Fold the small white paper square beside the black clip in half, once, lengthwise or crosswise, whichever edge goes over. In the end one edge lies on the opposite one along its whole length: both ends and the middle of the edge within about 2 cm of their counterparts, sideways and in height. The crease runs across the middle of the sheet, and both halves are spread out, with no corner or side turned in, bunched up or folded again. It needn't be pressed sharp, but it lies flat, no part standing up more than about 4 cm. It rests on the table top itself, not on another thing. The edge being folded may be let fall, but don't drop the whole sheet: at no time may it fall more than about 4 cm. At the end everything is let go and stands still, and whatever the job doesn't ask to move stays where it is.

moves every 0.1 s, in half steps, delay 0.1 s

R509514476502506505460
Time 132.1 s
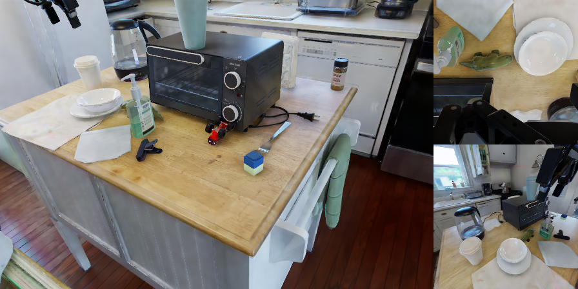C534 R406545442510598520418497557088e379449316

R519526449504514508460
R529536428506520513460
R526526435507518509460
R526528431507518509460
R522532429509518510464
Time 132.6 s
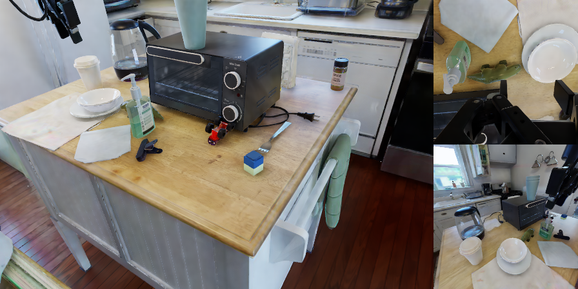C534 R409551435507598519424493564053e378450312

R525540422510520512473
R519530437509516510482
R519536437509516510491
R518542439509518510500
R521552433510520512500
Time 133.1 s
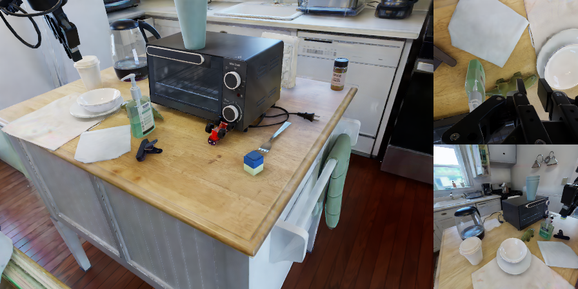C534 R413559424503598521433486573021e376451306

R516538446509514510500
R515544448509514510500
R514550450511516510500
R516560446510520512500
R511546457509514510500
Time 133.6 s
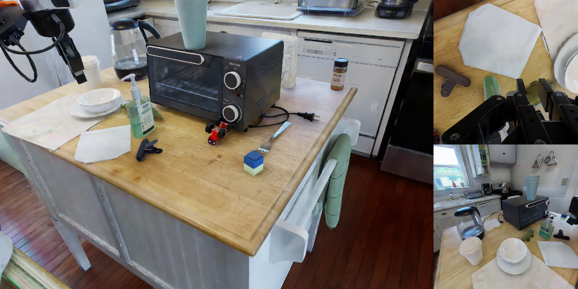C534 R417569414499597524443480580021e376452303

R511552459509514510500
R509560465508516512500
R510574461510520514500
R509560471507514511500
R510566474505514510500
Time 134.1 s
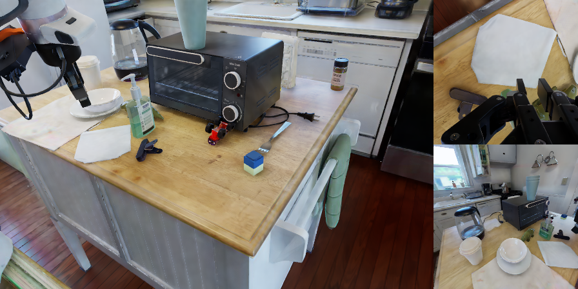C534 R419580406496596529455472585021e381451304

R511572476507516511500
R511578476507518511500
R511568476504514508500
R513564481500512506500
R513556488500512504500
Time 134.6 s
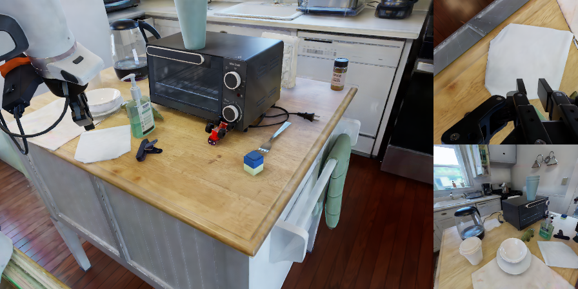C534 R420593401492594533466466588021e391449313

R514548497502510505500
R516540502501508503500
R519534505502506501500
R521526506501506498500
R519522507503504499500
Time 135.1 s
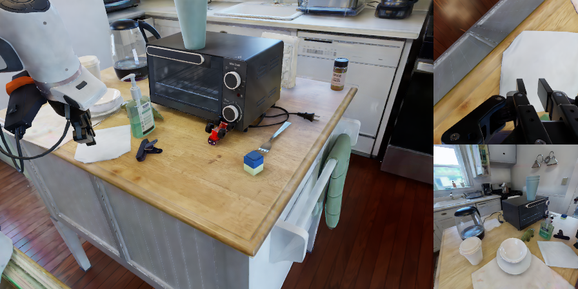C534 R420601398490593535474464589021e398449325

R517520506502504501500
R514520507
R512520507503504503500
R510514508
R509508510
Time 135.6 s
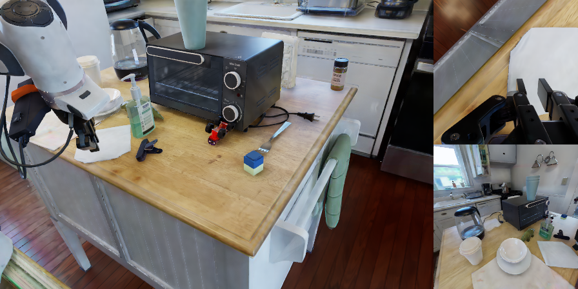C534 R421605398490593535476464590021e397449332

R508502512
R508498512
R507498511
R507498509
R505498508
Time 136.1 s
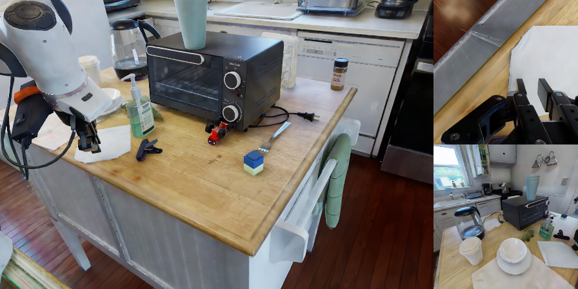C534 R422606398490593535477463590021e397450335

R504500506
hold
hold
hold
hold
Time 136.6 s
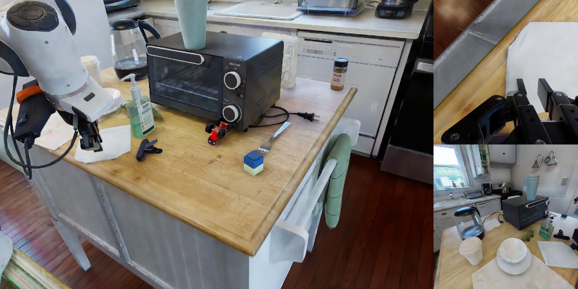C534 R422606399490593537477462590021e397450335

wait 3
R498510499
R498518499500502500500
R500526500
R502528501
R504524501
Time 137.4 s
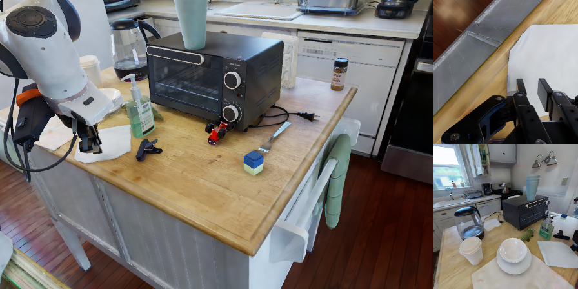C534 R421608399490592538478461590021e396450338

R504522500
R504520500
R503518499
R503516499
R503514499
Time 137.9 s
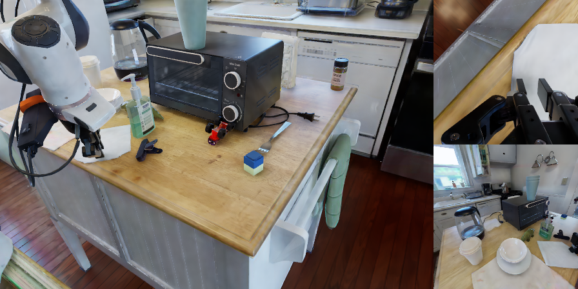C534 R422611399490592537478462590021e395452344

R501510498
R501508498498502499494
R501504498498502499494
hold
hold
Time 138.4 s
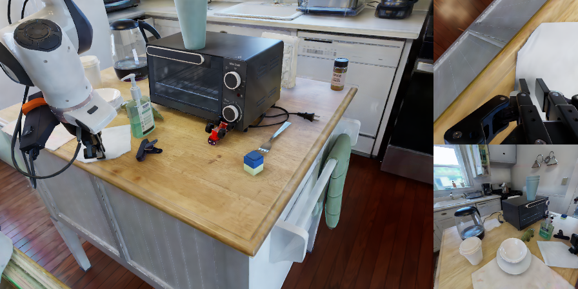C534 R422612399491593537478462590015e395453347

R497502497
R497502497
R497502497
hold
hold
hold
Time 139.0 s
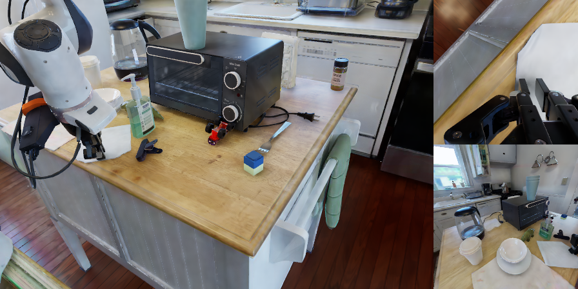C534 R422613399491593537478462590015e394453347

R501500498500500500494
R503498499500500500494
R503498497500500500495
hold
hold
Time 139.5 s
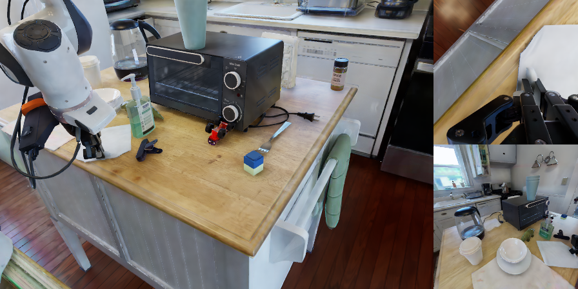C534 R422613399491593536478463590009e394453347

hold
hold
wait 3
R498498499500498500490
R498498499500498500490
R498498499500498500491
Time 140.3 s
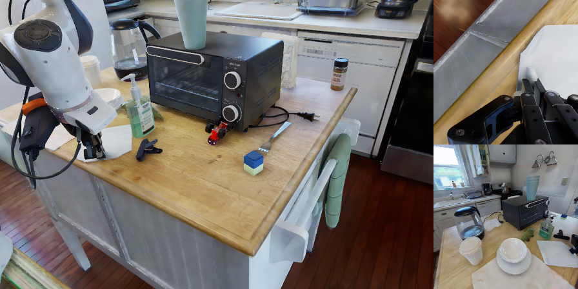C534 R422613399491593536478463590008e395453347

R498498499500500500491
R498498499500500500491
hold
hold
hold
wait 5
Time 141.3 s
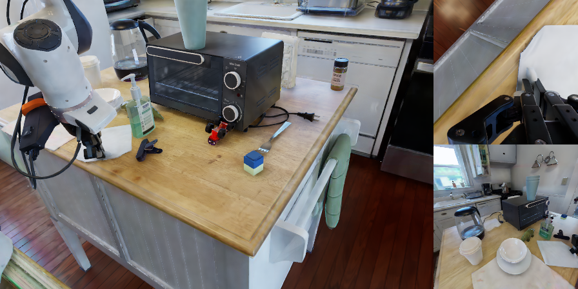C534 R422613399491593536478463590008e395453347

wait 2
R500486500484500496491
R500470500467500492491
R497454503455502488491
R491444507448502485491e514476386
R486436508440504482491e507478388
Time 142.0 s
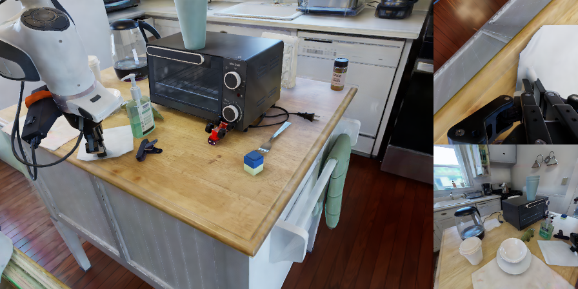C534 R424611399492596526475473593008e395452344

R485430505431506479491e501480400
R485426499420506475491e496484424
R489424490409508470491e491490454
R501424479397508462491e490498492
R522424474390508453491e492506533
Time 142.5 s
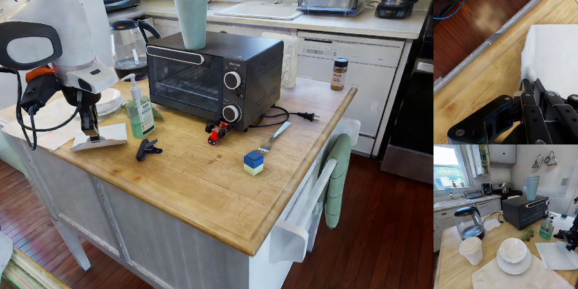C534 R417604406488599511472486595008e396450336

R543430475388510446491
R555438488392510445491e505532619
R548458514405508452491e513548661
R527486538418508468491
R505520549432506481491
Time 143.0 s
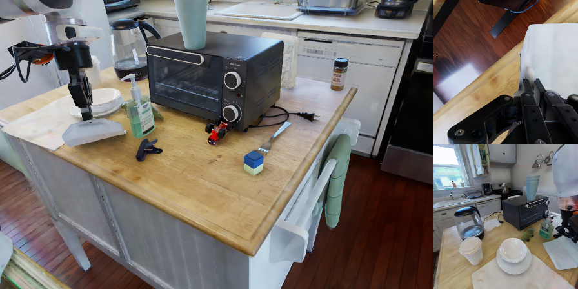C534 R419590405511591461476541588008e394451341

R496536552442506489491
R490544556457504495491
R484544560469502497491
R483546558477502500491
R481544551481502499491
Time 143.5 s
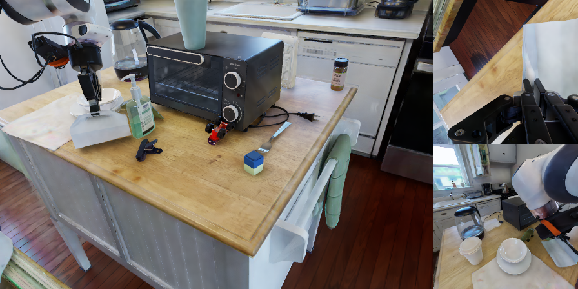C534 R419592416516580442482560578008e396460363

R480542542483502500491
R480542531484502503491
R480540520484502503491
R481538512484504503491
R481536506484504503491
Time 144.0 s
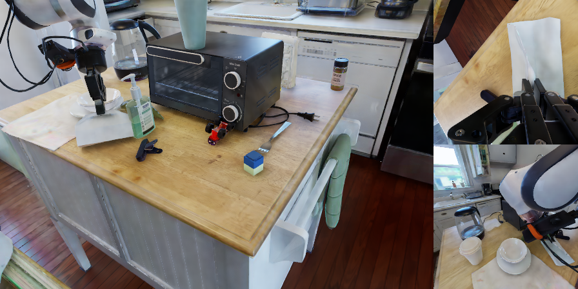C534 R418597425517579441482561577008e397467372

R482534504484504503491
R480534501484504503491
R480532501486504503491
R479532499486504503491
R479528494486502503491
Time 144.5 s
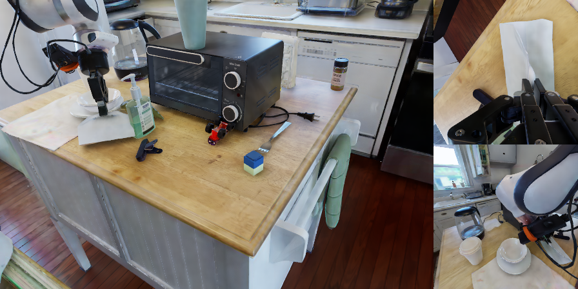C534 R418599428517579441482561577008e397469376

R480526491486502503491
R481522487486504503491
R482522485486504503491
R482520485486504503491
R482520485486504503491
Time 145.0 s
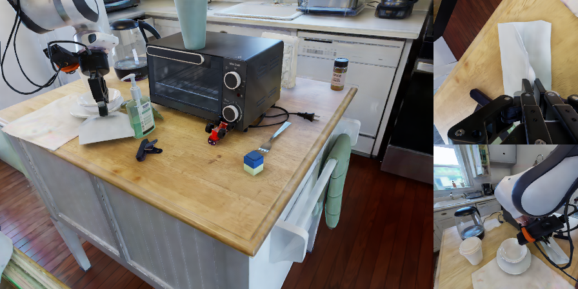C534 R418600429517579441482561577008e397471377

R483520487488504504491
R488516493490502503491
R494510498495502502491
hold
R502496501
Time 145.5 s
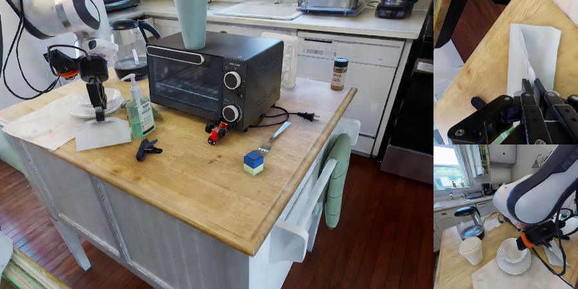C534 R415604427515575436482566573008e397474380

R503492499
R503494497
R501494496
R500494496
R500496496
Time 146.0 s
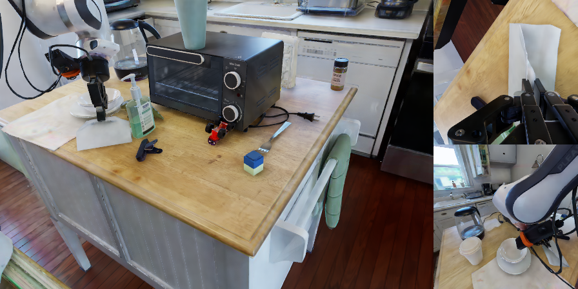C534 R415603428515575436483566573008e397474380

R500496496
R500496496
R500496496
R500498494
R500500494
R500500496
hold
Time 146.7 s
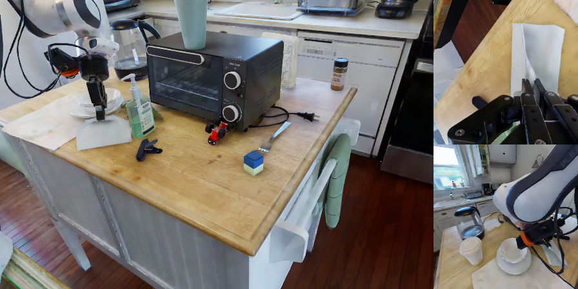C534 R415603427515575436482566573008e397474380

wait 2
R499504502
R499504502
R499502502
R500502504
R500502504
R500502504500500500518
R499502502500500500518
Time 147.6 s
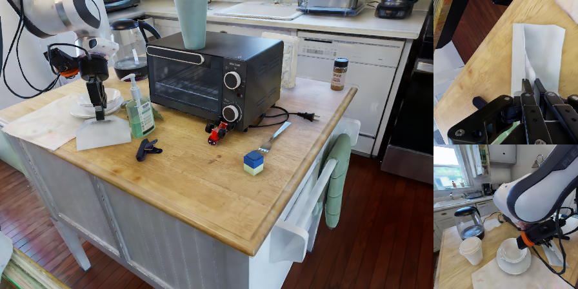C534 R415603427515575436482566573008e396473380

R499502502500500500518
R499502502500500500509
hold
hold
hold
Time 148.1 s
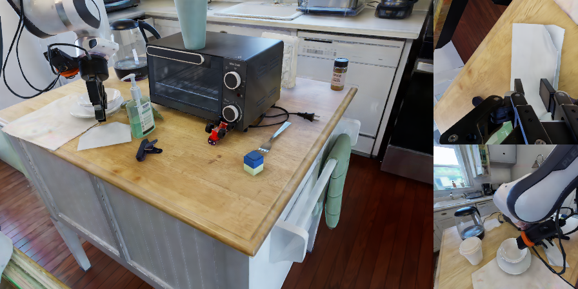C534 R415603427515575436482566573026e396473380

hold
hold
hold
hold
hold
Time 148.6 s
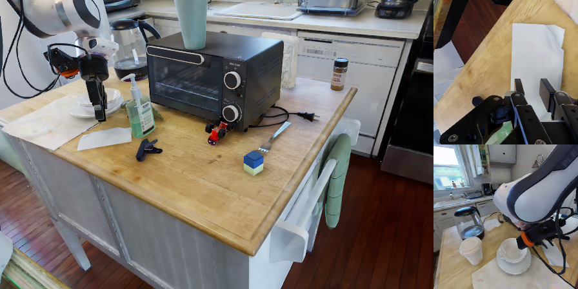C534 R415603427515575436482566573026e396473380

R495486524510500502500
R489470547519500505500
R487428559533500508513
R487388559543500510513
R491400535533500508511
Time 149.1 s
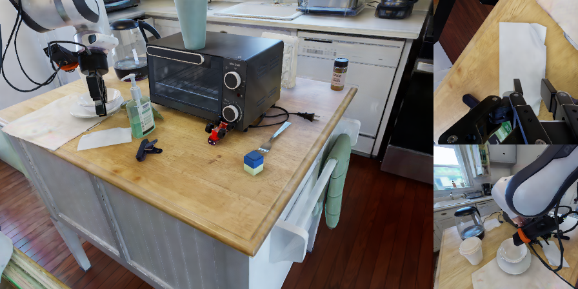C534 R414600434513582444481557580033e396471377

R495428507519500505500
R497466486509500503500
R498496482
R499508485
R500506487
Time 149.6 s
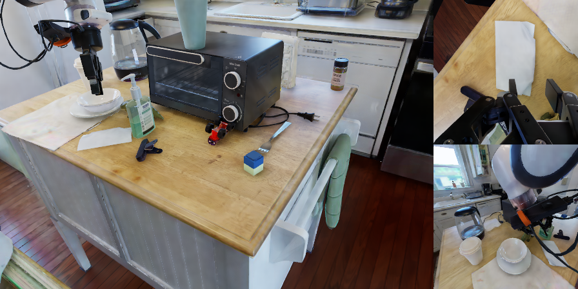C534 R413588438511588454480547586039e395464369

R501500492
R501494496
R500492500
R500492500
R500494500
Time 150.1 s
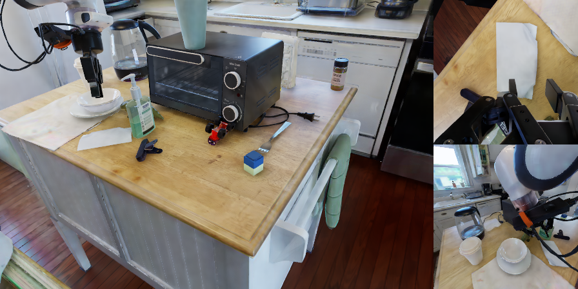C534 R413589437510588454479547586039e396463368

hold
hold
hold
hold
hold
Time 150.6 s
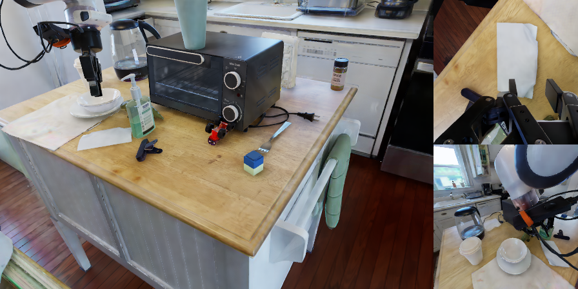C534 R413589437510588455479547586039e396463367

hold
hold
hold
hold
hold
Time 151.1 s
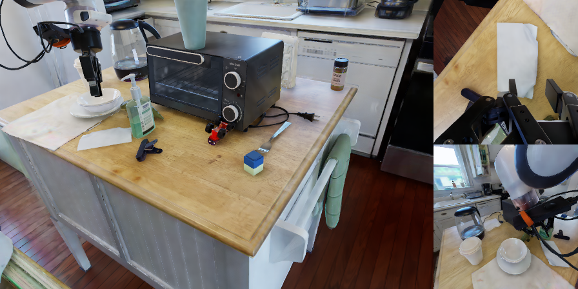C534 R413589437510588455479547586039e396463367

hold
hold
hold
hold
hold
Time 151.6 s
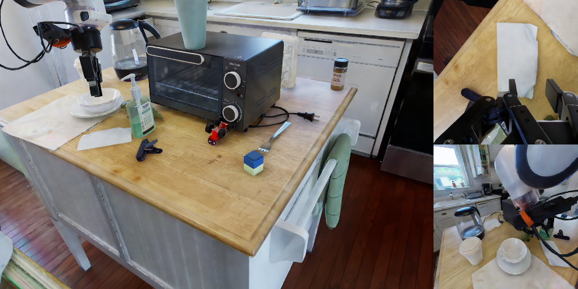C534 R413589437510588455479547586039e396463367

done
